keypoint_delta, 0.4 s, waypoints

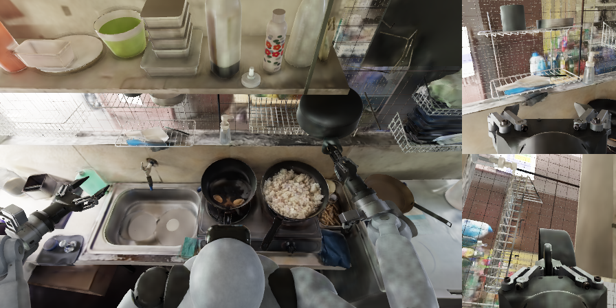R 319 549 488, -32 -16 93, -16 -96 -22, 11. L -464 618 406, 36 28 89, 92 2 -38, 90. Camera 1174, -2 76 64, 100 2 0

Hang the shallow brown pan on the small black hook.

R458491555496508497503528506
